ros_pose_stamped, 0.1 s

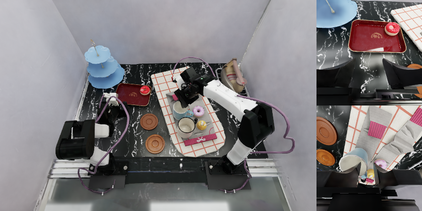R 319 -102 129, 30 25 -92, 64 -77 0, 43. L 350 283 46, 91 -17 -37, -14 -98 10, 91. Camera -124 33 850, 51 2 -86, 0 -100 -3
right_pose: {position: {x: 0.3185, y: -0.1016, z: 0.1285}, orientation: {x: -0.922, y: -0.331, z: -0.186, w: 0.069}}
right_gripper: {position: 0.0430}
left_pose: {position: {x: 0.3502, y: 0.2833, z: 0.0458}, orientation: {x: 0.828, y: -0.032, z: 0.554, w: 0.080}}
left_gripper: {position: 0.0906}

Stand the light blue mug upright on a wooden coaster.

right_pose: {position: {x: 0.3187, y: -0.1009, z: 0.1289}, orientation: {x: -0.922, y: -0.330, z: -0.190, w: 0.070}}
right_gripper: {position: 0.0418}
left_pose: {position: {x: 0.3503, y: 0.2833, z: 0.0459}, orientation: {x: 0.828, y: -0.032, z: 0.555, w: 0.080}}
